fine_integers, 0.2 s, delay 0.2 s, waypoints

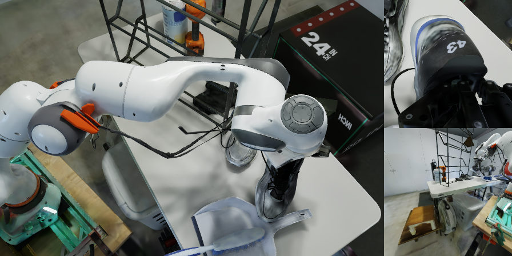R 601 -585 211, 40 -8 -91, 34 -91 24, 15. Camera 134 -605 947, 37 34 -86, 68 -74 0
60126,-58453,21088,28588,5865,5780,1536

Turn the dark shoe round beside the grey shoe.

62681,-58277,19288,28807,1373,7713,0
